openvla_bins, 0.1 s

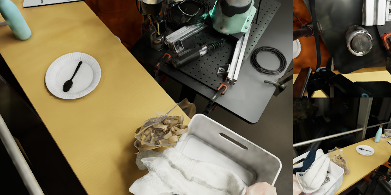R 22 -277 1049, 3 44 90, 53 75 -39, 88. Camera 919, 0 -46 -89

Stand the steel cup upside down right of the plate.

130 128 130 128 128 127 255
